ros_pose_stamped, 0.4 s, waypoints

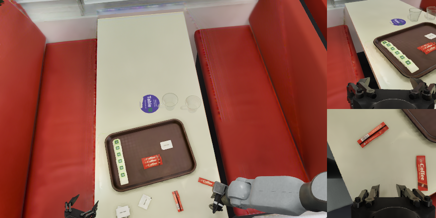R 310 -192 60, 7 21 -97, 95 -30 1, 38. L 293 337 125, 79 -20 -59, -25 -97 -1, 89. Camera 61 -6 1308, 50 3 -87, 4 -100 -1
right_pose: {position: {x: 0.3104, y: -0.1917, z: 0.0597}, orientation: {x: -0.801, y: -0.588, z: -0.094, w: 0.064}}
right_gripper: {position: 0.0381}
left_pose: {position: {x: 0.2932, y: 0.3374, z: 0.1250}, orientation: {x: 0.883, y: -0.114, z: 0.452, w: 0.055}}
left_gripper: {position: 0.0894}

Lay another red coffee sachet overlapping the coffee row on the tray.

right_pose: {position: {x: 0.3842, y: -0.2166, z: 0.0650}, orientation: {x: -0.801, y: -0.588, z: -0.094, w: 0.065}}
right_gripper: {position: 0.0397}
